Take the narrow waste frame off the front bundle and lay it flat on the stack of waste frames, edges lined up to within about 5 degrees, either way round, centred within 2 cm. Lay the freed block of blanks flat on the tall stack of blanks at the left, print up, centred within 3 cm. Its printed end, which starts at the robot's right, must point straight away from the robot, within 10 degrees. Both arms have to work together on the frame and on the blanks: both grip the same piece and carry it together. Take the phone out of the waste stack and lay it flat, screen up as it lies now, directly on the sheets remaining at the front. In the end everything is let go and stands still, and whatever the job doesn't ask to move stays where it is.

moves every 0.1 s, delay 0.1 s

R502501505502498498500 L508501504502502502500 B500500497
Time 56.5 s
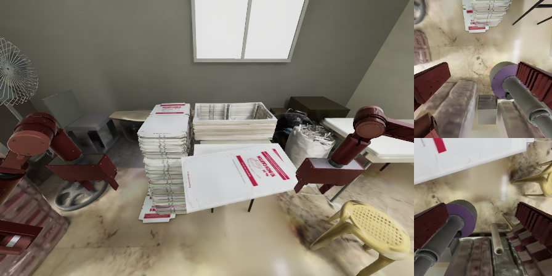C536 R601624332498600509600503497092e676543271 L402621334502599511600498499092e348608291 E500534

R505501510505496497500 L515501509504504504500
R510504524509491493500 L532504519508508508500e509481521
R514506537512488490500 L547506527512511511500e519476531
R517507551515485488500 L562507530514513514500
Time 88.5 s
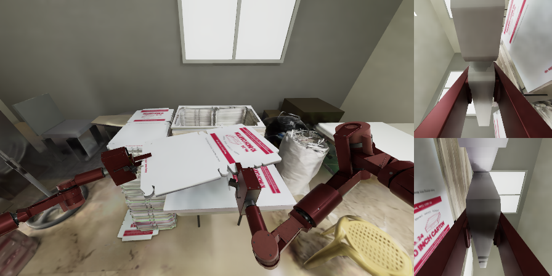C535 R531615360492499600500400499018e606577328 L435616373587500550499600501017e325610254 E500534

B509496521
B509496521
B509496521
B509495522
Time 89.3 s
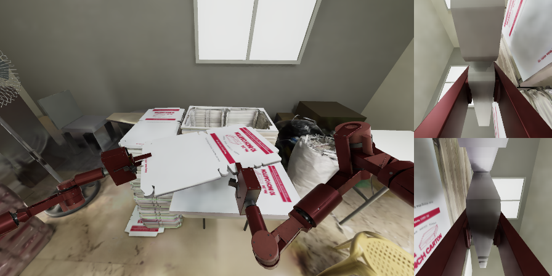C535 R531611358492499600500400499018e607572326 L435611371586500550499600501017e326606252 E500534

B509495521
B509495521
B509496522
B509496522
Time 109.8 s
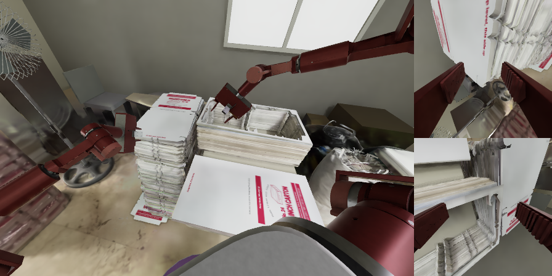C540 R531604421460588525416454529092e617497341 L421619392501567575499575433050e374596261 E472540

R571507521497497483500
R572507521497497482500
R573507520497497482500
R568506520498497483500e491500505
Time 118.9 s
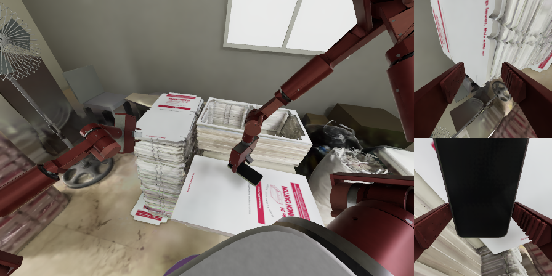C540 R550650364499600500432500427080e582490341 L421619392501567574499574433050e374596261 E472540

R499534489e452517507
R501523494e465513504
R500516498
R500511500
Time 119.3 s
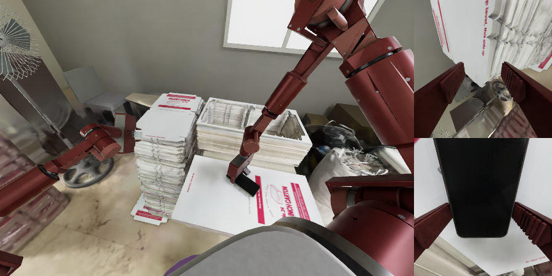C540 R551661360500600500432500427080e567496344 L421619392501567574499574433050e374596261 E472540

R500508500
R500505500
R500502500
R500501500500500500514
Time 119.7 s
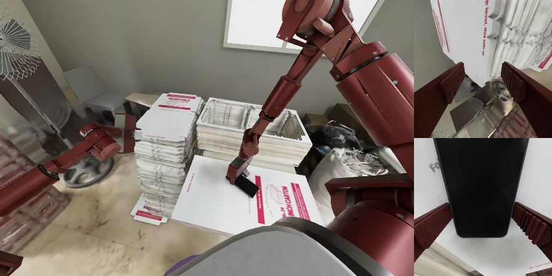C540 R551664360500600500432500426080e564498345 L421619392501567574499574433050e374596261 E472540

R500500500500500500513
R500500500500500500505
hold
hold
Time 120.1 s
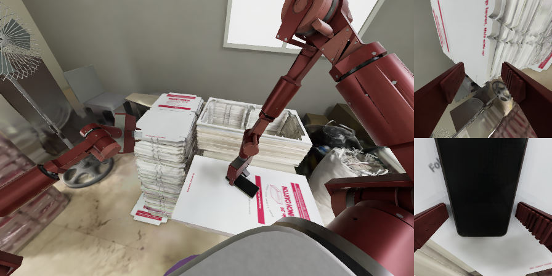C540 R551664360500600500432500426092e565498345 L421619392501567574499574433050e374596261 E472540

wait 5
R500496501
R500493500
R500484501
R500476503
R500465507
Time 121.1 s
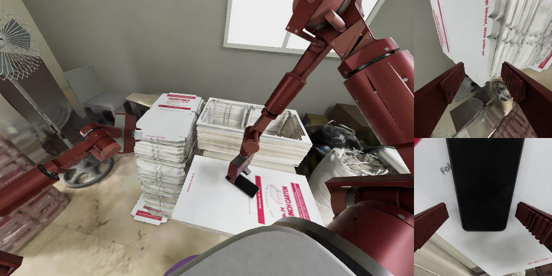C540 R551658361501600500432500426092e572494343 L421619392501567574499574433050e374596261 E472540

R501458509
R501461510
R501466510e525483482
R500479507e512489487
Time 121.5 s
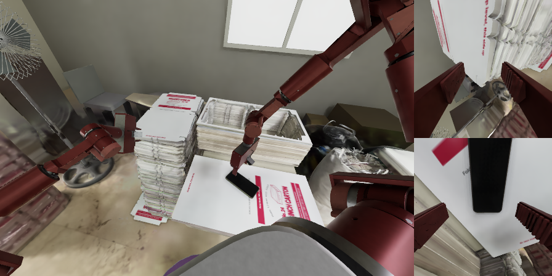C540 R552642364501600499432500426092e585487338 L421619392501567574499574433050e374596261 E472540

R500490504
R500496501
hold
hold
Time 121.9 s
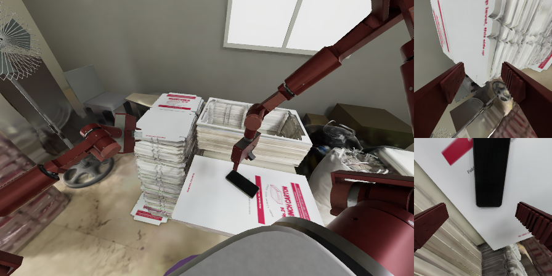C540 R552639366501600500432500427092e588485335 L421619392501567574499574433050e374596261 E472540

hold
hold
hold
hold
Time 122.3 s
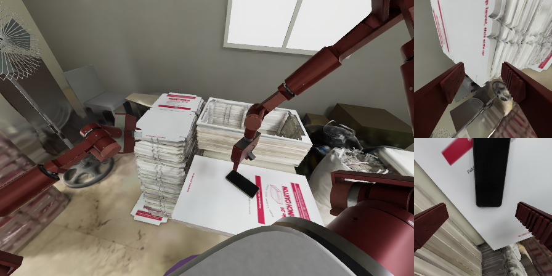C540 R552639366501600500432500427092e588484335 L421619392501567574499574433050e374596261 E472540

hold
hold
hold
hold
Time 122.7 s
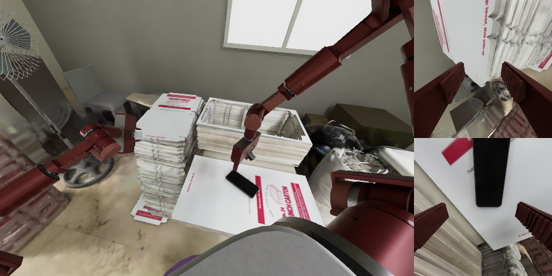C540 R552639366501600500432500427092e588484335 L421619392501567574499574433050e374596261 E472540

hold
hold
hold
